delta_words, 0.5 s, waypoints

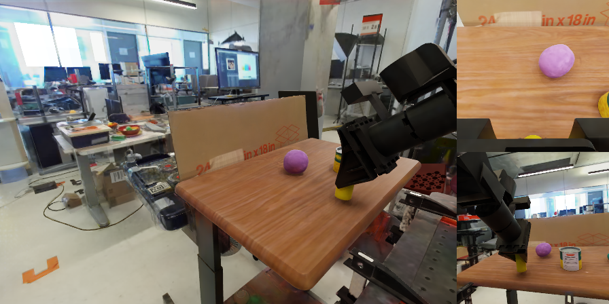R 224 199 388, -50 63 59, 76 0 65, 26. Camera 240, 0 33 94, 100 1 0

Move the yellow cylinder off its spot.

R left 1 down 4 tipaway 0 open 21
